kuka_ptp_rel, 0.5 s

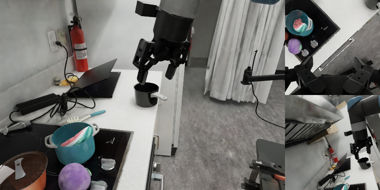R joints -190 -95 106 -116 -89 18, 526 50 448, 26 -2 -97, -45 -89 -10, 85. Camera 375 444 614, 39 -81 -45, -90 -43 0

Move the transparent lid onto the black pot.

PTP_REL {A1 9.42, A2 12.76, A3 -0.26, A4 -21.97, A5 1.17, A6 0.72}
